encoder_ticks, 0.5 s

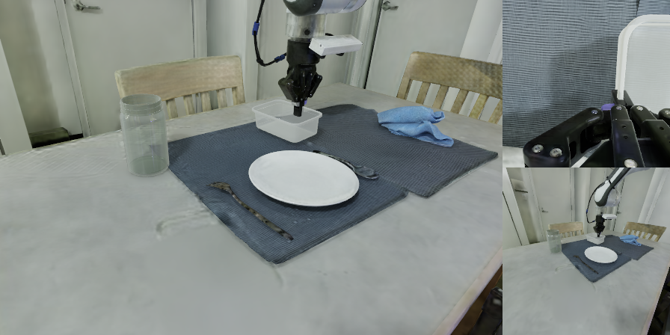R joints -8 47 1 -85 -2 132 -7, 702 -87 59, -3 -1 -100, 0 100 -1, 3. Camera 180 517 321, 66 -58 -47, -64 -76 4
1957,2588,2062,1080,2022,3546,1966,3

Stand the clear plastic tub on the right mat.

1889,2432,2066,886,2030,3602,1897,0
